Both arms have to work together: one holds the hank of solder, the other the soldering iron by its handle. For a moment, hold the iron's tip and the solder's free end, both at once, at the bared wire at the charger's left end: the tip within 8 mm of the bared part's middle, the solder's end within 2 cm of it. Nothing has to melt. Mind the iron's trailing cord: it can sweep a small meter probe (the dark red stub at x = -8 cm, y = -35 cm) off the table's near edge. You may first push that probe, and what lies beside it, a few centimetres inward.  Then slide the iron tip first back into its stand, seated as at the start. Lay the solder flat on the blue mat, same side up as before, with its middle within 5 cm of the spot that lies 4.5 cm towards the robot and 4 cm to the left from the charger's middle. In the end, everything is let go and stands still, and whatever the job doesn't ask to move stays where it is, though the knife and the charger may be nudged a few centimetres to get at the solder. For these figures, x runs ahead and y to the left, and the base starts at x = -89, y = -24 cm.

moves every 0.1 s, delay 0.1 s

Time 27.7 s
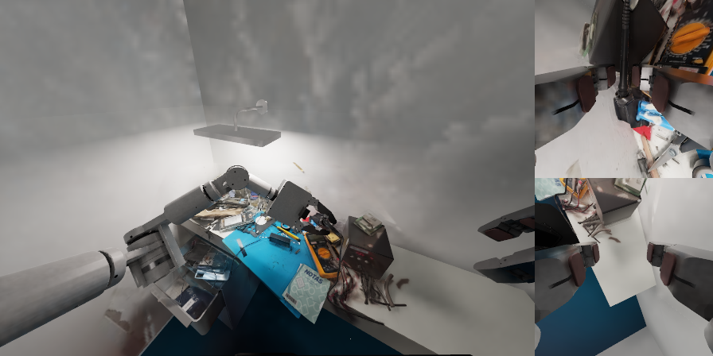C530 R627579301502594533575476561101e683524238 L568624362585553496449579466043e412594323 E500530

L504502500
L503502499
L502501499
L502501500
L502501500
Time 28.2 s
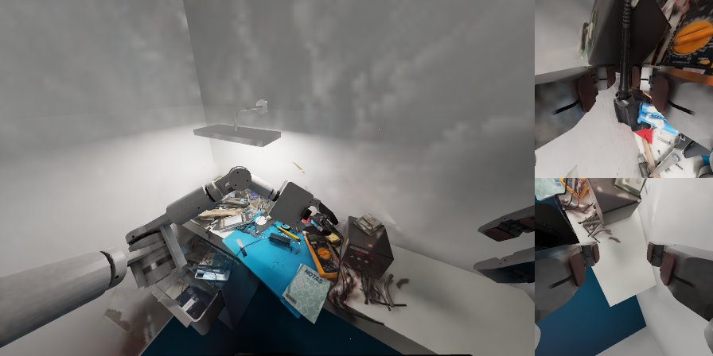C530 R627579301502594533575476561101e683524238 L569625362585553496449579466042e413594323 E500530

L502501500
L502502500
L502501499
L502501499
L503501500
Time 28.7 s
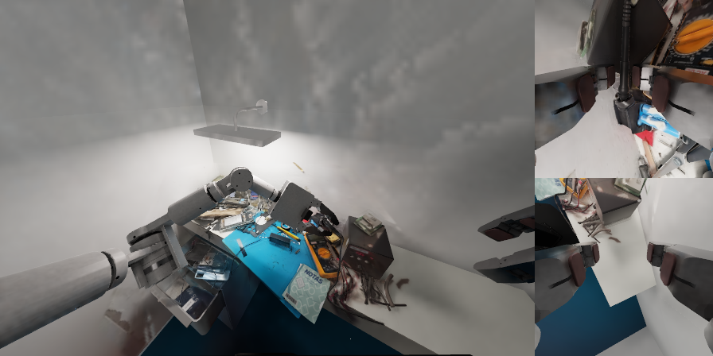C530 R627579301502594533575476561101e683524238 L570626362585553496449579466043e414594322 E500530

L503501500
L502501500
L501501500
L502501500
L502501499
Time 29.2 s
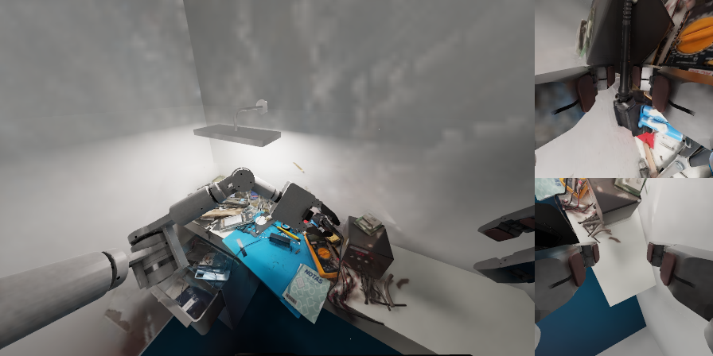C530 R627579301502594533575476561101e683524238 L572627362585553496449579466042e415594322 E500530

hold
hold
hold
hold
hold
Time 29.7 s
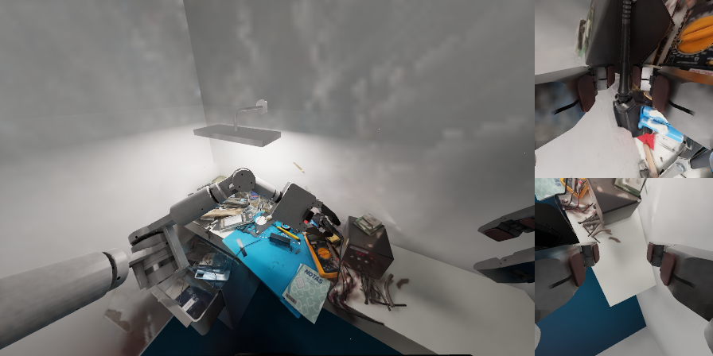C530 R627579301502594533575476561101e683524238 L572627362584553496449579466044e415594322 E500530

hold
hold
hold
hold
hold
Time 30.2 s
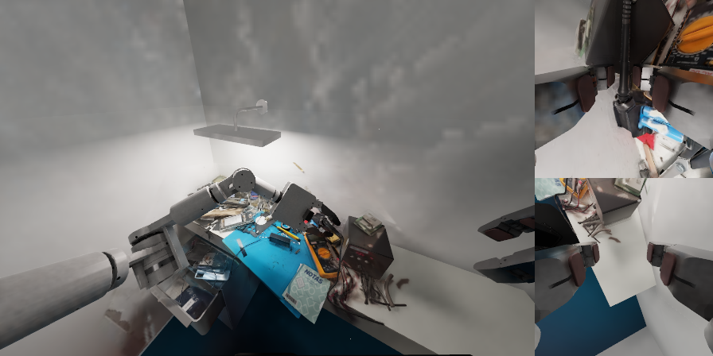C530 R627579301502594533575476561101e683524238 L572627362584553496449579466043e415594322 E500530

hold
hold
hold
hold
hold
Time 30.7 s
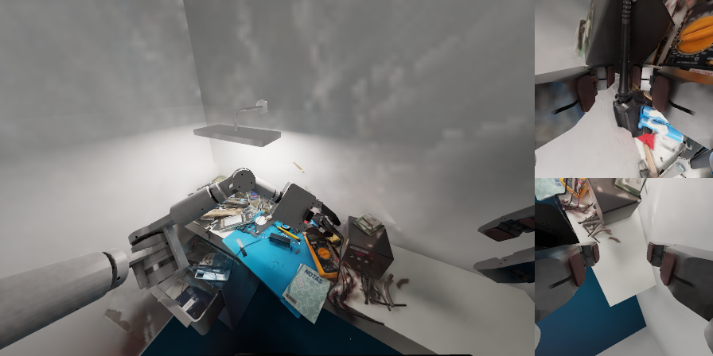C530 R627579301502594533575476561101e683524238 L572627362584553496449579466045e415594322 E500530

hold
hold
hold
hold
hold
